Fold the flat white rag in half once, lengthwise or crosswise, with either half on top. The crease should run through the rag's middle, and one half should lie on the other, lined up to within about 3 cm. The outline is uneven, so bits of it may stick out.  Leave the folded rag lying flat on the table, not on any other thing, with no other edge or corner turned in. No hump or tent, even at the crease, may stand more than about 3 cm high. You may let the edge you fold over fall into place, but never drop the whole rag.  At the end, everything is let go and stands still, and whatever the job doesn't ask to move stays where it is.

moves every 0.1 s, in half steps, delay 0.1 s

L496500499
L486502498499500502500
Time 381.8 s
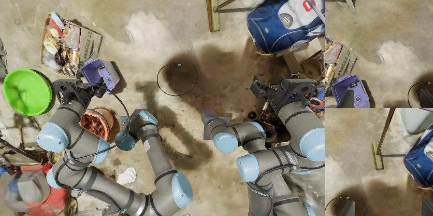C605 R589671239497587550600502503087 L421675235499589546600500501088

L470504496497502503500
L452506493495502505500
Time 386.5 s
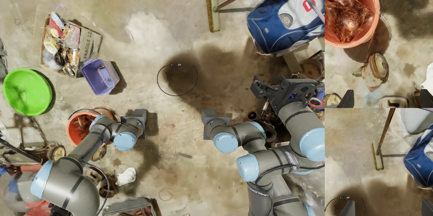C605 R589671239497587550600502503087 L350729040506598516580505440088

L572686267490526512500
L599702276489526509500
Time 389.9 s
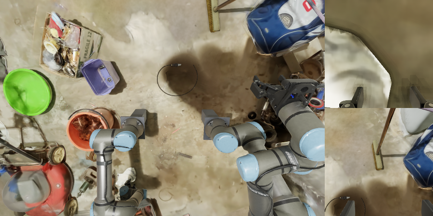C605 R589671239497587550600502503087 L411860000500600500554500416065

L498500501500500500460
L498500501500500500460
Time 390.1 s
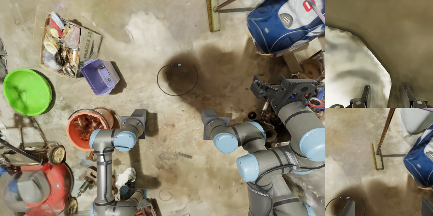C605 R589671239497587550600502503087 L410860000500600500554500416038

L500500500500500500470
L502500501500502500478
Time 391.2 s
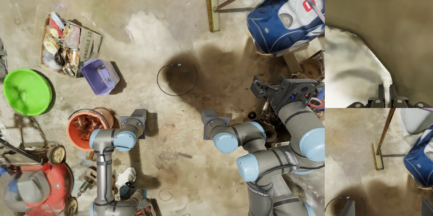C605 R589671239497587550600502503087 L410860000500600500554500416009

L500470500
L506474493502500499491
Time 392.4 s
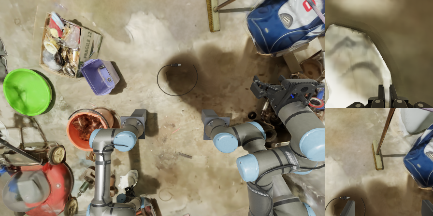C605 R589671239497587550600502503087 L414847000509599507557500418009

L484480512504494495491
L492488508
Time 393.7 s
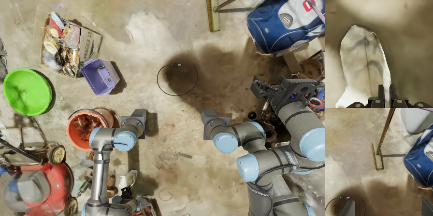C605 R589671239497587550600502503087 L409842000514598512563500422009

L486492513501492498491
L485494515502492499491
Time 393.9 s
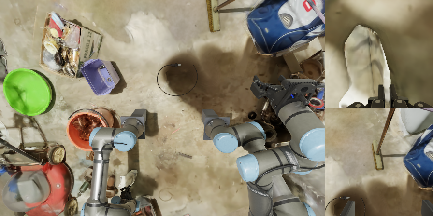C605 R589671239497587550600502503087 L407841000515598513565500424009

L485494515501492498491
L483496516502492499491
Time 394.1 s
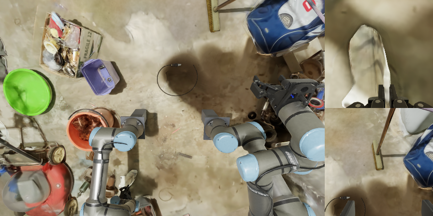C605 R589671239497587550600502503087 L406841000515598514567500426009

L483498516501490498491
L483498516500490500491
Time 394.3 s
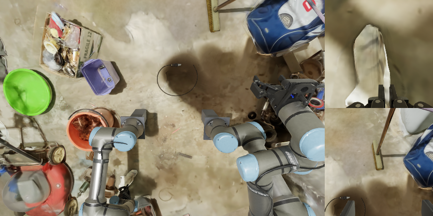C605 R589671239497587550600502503087 L405840000515598515569500428009

L480500519500490500491
L478502519499492502491
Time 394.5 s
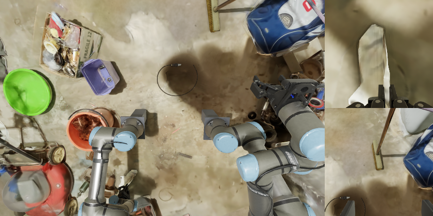C605 R589671239497587550600502503087 L403840000515598515571500430009

L478504521498492501491
L480506519498492501491
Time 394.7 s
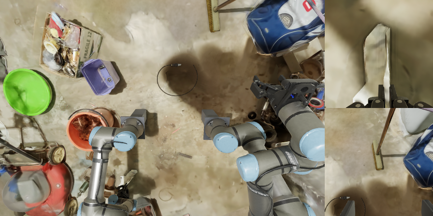C605 R589671239497587550600502503087 L402841000514598515573500431009

L480508519498492501491
L480510519498492501491
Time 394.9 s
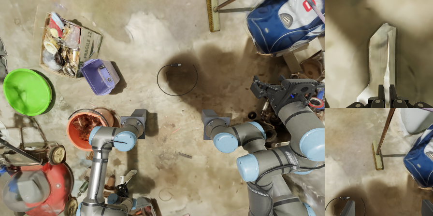C605 R589671239497587550600502503087 L400841000513598515574500433009

L480512519497492503491
L481512517497492503491
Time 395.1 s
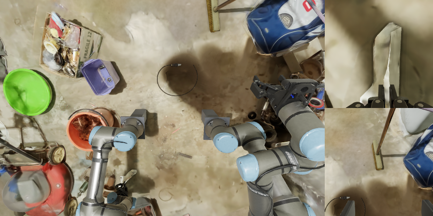C605 R589671239497587550600502503087 L398842000512598514576500435009

L483514516497492503491
L483516516497492503491
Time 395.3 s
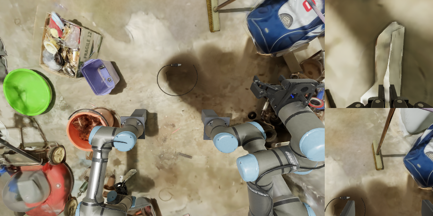C605 R589671239497587550600502503087 L396844000511598514578500438009

L488512511
L490514512498496501491
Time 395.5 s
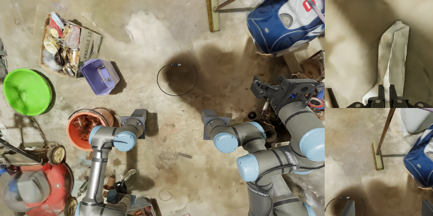C605 R589671239497587550600502503087 L395844000510599513579500439009

L493516510498496501491
L492518512
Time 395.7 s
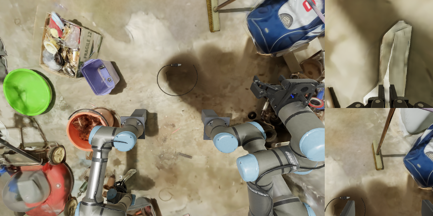C605 R589671239497587550600502503087 L394845000509599512580500440009

L493518510497498503491
L493516510497498503491
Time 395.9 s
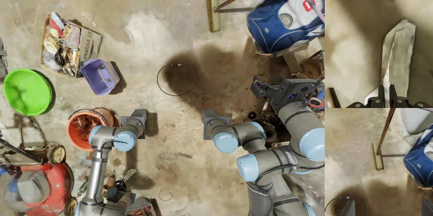C605 R589671239497587550600502503087 L394846000508599511581500441009

L493516509
L494514507498496501491
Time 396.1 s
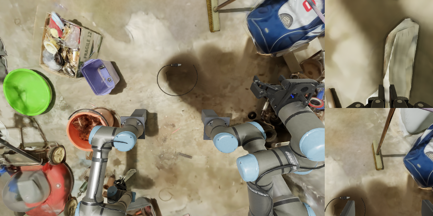C605 R589671239497587550600502503087 L393847000507599510581500441009

L496514507
L496514507498498501491
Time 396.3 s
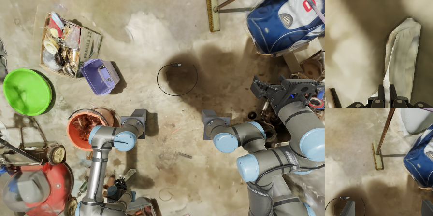C605 R589671239497587550600502503087 L393848000507599509582500442009

L496514505
L496512505499498502491
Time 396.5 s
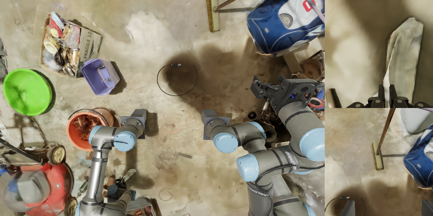C605 R589671239497587550600502503087 L392849000507599509582500443009

L496512505499498502491
L497510503
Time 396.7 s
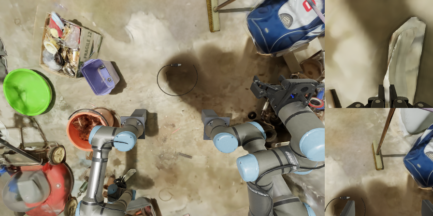C605 R589671239497587550600502503087 L392850000506599508582500443009

L499510504498500501491
L499508504
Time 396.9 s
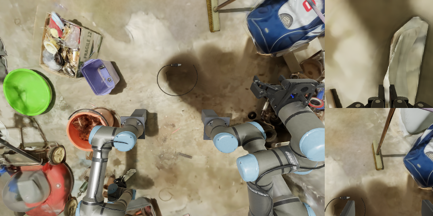C605 R589671239497587550600502503087 L392851000506600508582500443009

L499508504
L499508504
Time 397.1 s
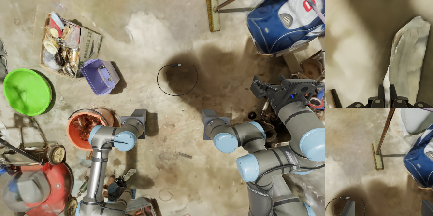C605 R589671239497587550600502503087 L391851000505600507582500443009

L499510504499498502491
L499510502
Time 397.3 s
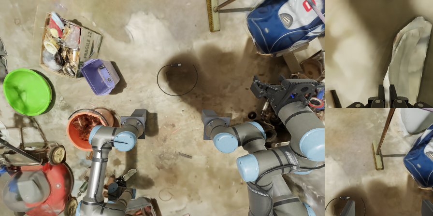C605 R589671239497587550600502503087 L391851000505600507582500443009

L499510504
L501508502
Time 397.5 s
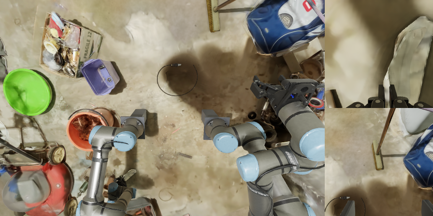C605 R589671239497587550600502503087 L391852000505600507583500444009

L499508502498500501491
L499510502
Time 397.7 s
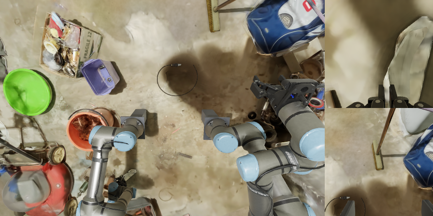C605 R589671239497587550600502503087 L391852000504600506583500444009

L499510504
L501508504
